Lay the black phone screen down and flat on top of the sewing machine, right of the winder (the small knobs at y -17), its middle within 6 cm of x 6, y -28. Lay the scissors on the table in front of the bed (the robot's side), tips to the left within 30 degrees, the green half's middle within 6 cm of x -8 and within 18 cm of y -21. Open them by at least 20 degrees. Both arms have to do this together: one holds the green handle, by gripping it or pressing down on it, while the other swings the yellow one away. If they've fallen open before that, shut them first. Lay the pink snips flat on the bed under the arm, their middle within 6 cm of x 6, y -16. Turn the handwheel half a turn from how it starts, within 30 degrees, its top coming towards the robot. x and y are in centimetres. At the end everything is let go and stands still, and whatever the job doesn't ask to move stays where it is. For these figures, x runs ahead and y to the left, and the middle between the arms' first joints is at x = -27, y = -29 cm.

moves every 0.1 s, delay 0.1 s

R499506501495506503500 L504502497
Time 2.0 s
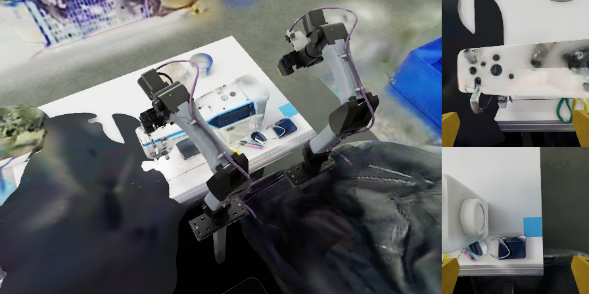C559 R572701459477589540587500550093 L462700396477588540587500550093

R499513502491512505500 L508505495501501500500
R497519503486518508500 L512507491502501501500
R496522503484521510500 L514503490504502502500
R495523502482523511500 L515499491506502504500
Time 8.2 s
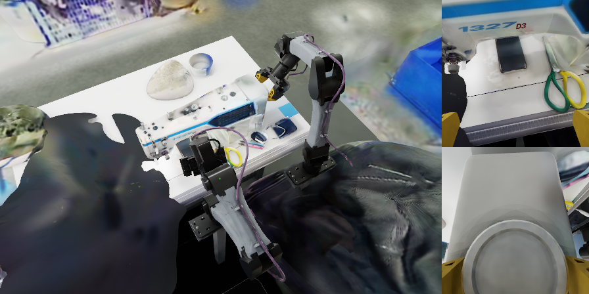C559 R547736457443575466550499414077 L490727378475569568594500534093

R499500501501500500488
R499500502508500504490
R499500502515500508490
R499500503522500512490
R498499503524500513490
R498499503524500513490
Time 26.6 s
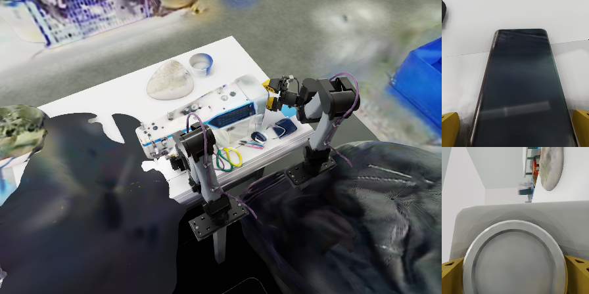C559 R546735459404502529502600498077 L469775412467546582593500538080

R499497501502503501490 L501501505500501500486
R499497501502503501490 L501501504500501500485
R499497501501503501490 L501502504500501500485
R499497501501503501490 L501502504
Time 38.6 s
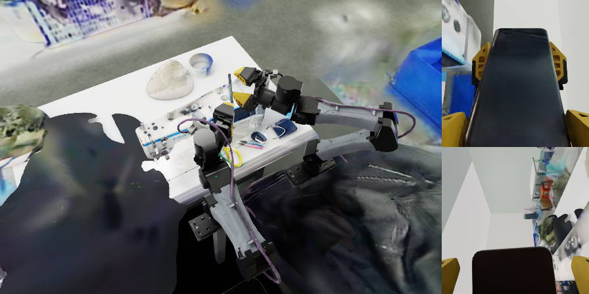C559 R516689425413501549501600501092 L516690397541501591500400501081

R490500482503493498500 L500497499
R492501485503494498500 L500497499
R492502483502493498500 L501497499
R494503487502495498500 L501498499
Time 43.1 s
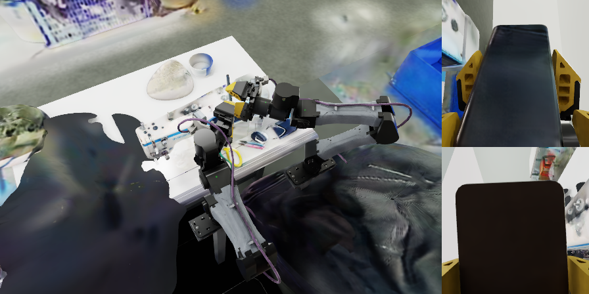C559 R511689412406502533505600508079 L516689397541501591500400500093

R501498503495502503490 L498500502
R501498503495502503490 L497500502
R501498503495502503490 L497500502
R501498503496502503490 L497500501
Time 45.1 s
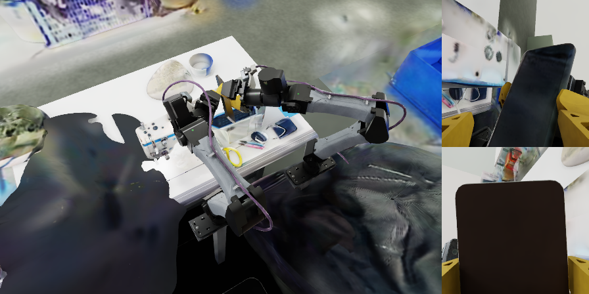C559 R507697421411537528545584531079 L501698410542544579535412531064

R498500509515487480490 L494536472480511518491
R500501509515487479490 L492537469481512518493
R500501510514486479490 L488537466482512518490
R501501510514486479490 L487535464484513519493
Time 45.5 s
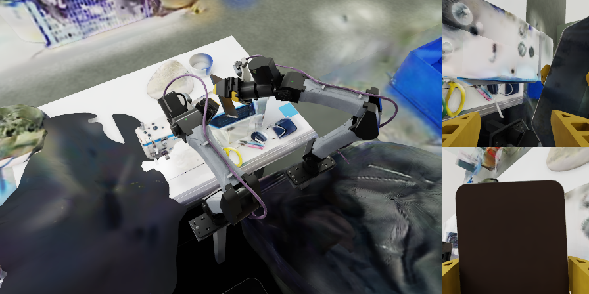C559 R506699425418551526557570544079 L497706405538560570555424536053

R502502511513486479490 L487533462486514518491
R503504510513486479490 L488531461488515518494
R504505510512486478490 L488529462490516517490
R505505510512487478490 L490529462491517516493
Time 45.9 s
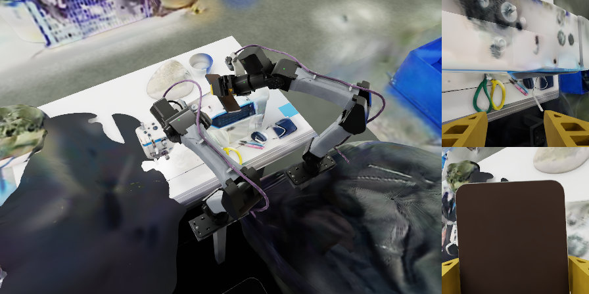C559 R504702430428566524564549559079 L488713397525574563578446532039

R505506511511487478490 L492530462492517515490
R506507512511488478490 L495531462493518514494
R508509513511489477490 L498528463494518513494
R509511514511490477490 L500524464496519513500
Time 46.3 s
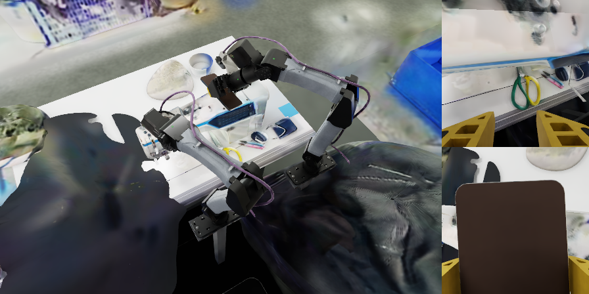C559 R503704433438575522564533569079 L480719390516579560591464523030

R511512515511490477490 L502522467497519511500
R512513515510490476490 L503521468497519509500
R513515517510490476490 L505520471498519508500
R514516518510490476490 L506519474499520506500
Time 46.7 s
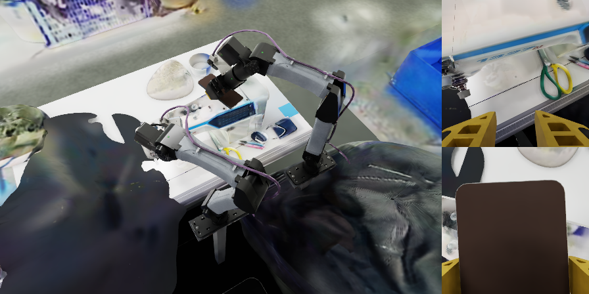C559 R502708436451584524561514578079 L473723383507580559598485509029

R515512513507493482490 L507518478499520504500
R514506509505496487490 L508516482500518502500
R513500505503498492490 L511515486500516498500
R510497504503499495490 L513514490500513494500
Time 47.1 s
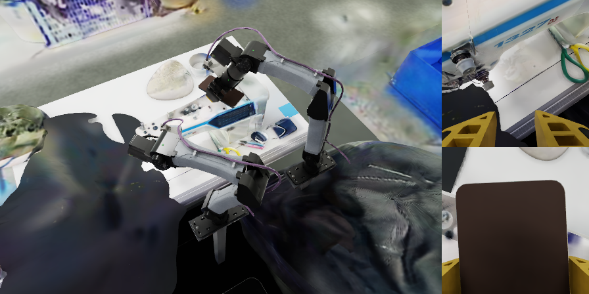C559 R504711439460588525558503581079 L468725378502581558600502494029

R509498504502499496490 L514512494500512492500
R509498504502500496490 L514511496501510491500
R508498504501500497490 L514509497502508491500
R505498503 L513507497503507491500
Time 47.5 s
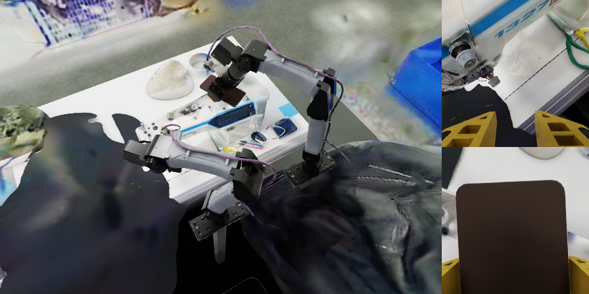C559 R505711439461588526557501582079 L466728376504582557598507484029

R503500501 L513506499503506490500
L515505500503504489500
L517504501502503488500
L518502500502501488500
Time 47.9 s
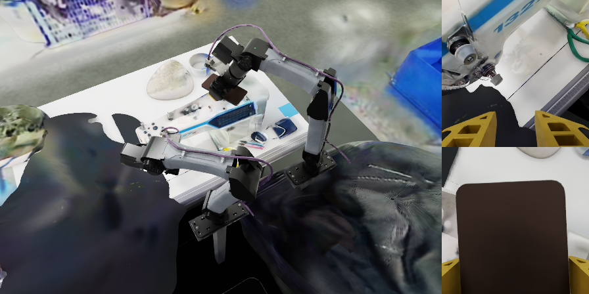C559 R506710440462589527557500582079 L465729376505582557597509479029

L518502500502500488500
L518502500502500488500
L518502500502500487500
L517503500502500488500
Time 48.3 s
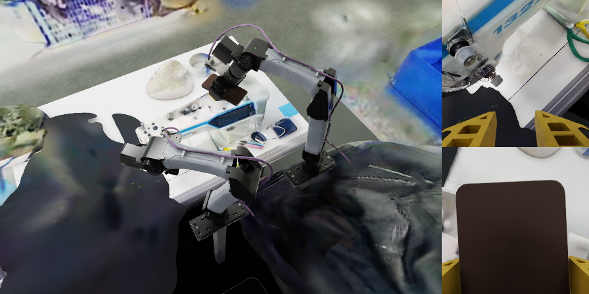C559 R506711440463589527557500582079 L465729376505581558597509478029

L517503499501500488500
L517502498500500490500
L514502497499500492500
L510502497498500494500
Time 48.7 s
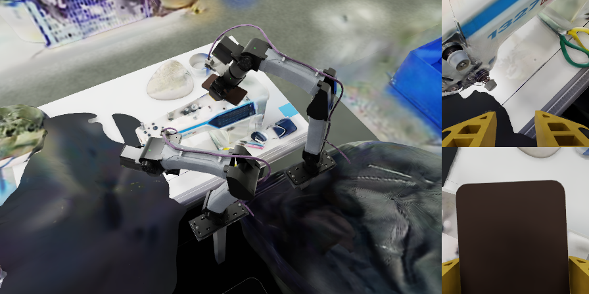C559 R506711440463589527557500582079 L468729376511579560598503478029

L506501498499500497500
L503501499
hold
hold
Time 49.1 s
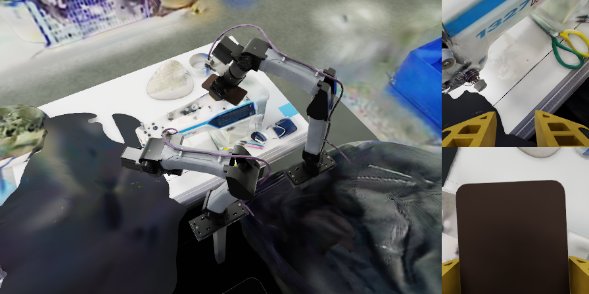C559 R506711440463589527557500582079 L469729376514579559598499478029

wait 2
R499506500
R499510500
R499510500
R499511500499500499490
R498509500
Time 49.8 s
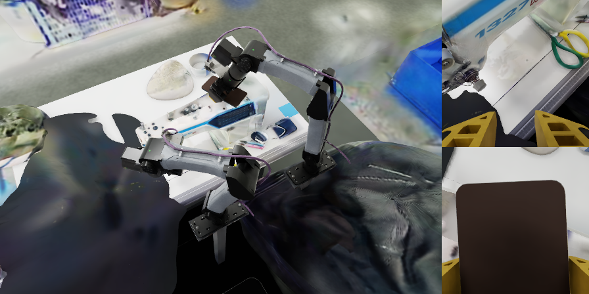C559 R506713440464589526557499582079 L469729376514579559598499478029

R498510501
R499513500
R500513500
R500510500
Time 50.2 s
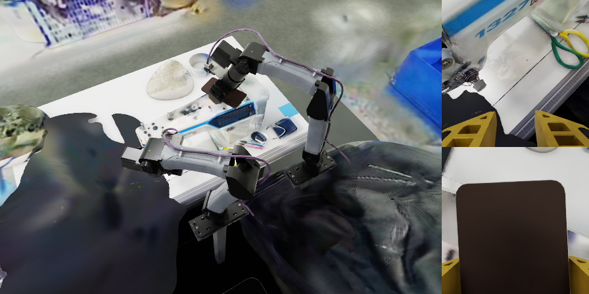C559 R506716440465590526557499582079 L469729376514579559598499478029

R499506500
R499503500
R500501500501500502514
R501501499501500501514
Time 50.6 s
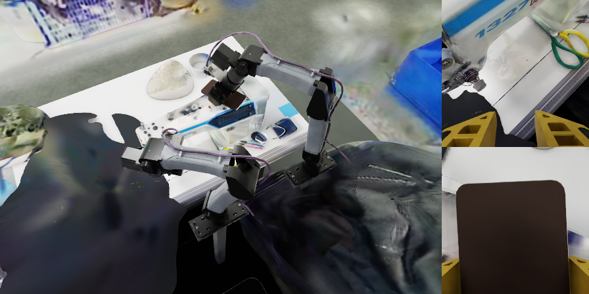C559 R505718440465590526557499582081 L469729376514579559598499478029

R502500499500500501511
R504501498
R505501497
R505501497
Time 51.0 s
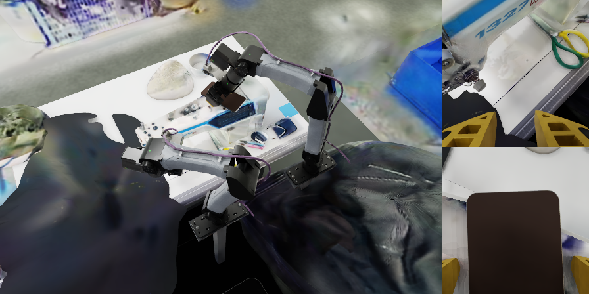C559 R504718441463589526557499582092 L470729376514579559598499478029

R505501497
R505501497
R504499498
R503497498
R502498499
